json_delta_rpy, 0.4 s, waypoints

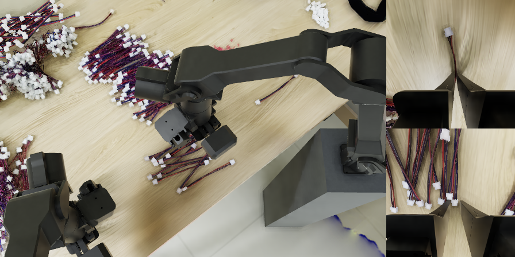R 255 -82 13, -3 -1 -100, 100 0 -3, 15. L 215 227 13, -1 0 -100, -100 3 1, 2. Camera 35 94 796, 27 -20 -94, -60 -80 0

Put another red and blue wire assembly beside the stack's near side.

{"right": {"position": {"x": -0.1, "y": -0.1, "z": -1.5}, "rotation": {"roll": 0.0, "pitch": 0.2, "yaw": 0.1}, "grip": 0.10}, "left": {"position": {"x": -0.2, "y": 0.0, "z": -0.2}, "rotation": {"roll": 0.1, "pitch": 0.1, "yaw": 0.2}, "grip": 0.18}}
